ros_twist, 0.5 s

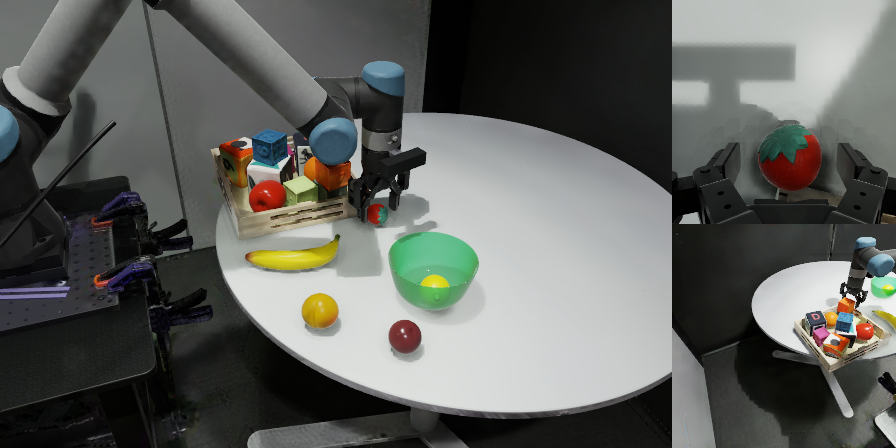R 662 -44 31, 1 0 -100, -97 -26 -1, 69. Camera 255 -940 699, 27 77 -58, 94 -33 0

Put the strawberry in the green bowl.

twist: {linear: {x: 0.000, y: 0.000, z: 0.000}, angular: {x: 0.00, y: 0.00, z: 0.00}}
gripper: {position: 0.070}
